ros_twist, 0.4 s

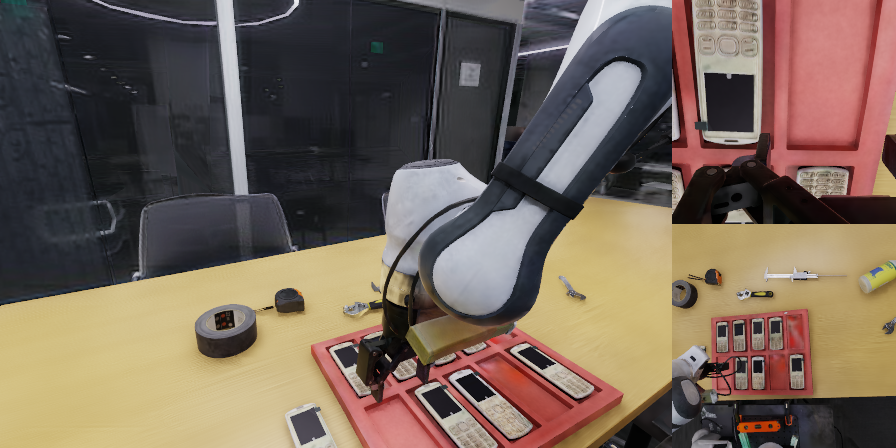R 385 200 75, 2 2 -100, -2 100 2, 79. Camera 67 458 473, 86 -40 -31, -42 -91 0

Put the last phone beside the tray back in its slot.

twist: {linear: {x: 0.030, y: 0.229, z: -0.054}, angular: {x: 0.01, y: 0.01, z: 0.00}}
gripper: {position: 0.079}
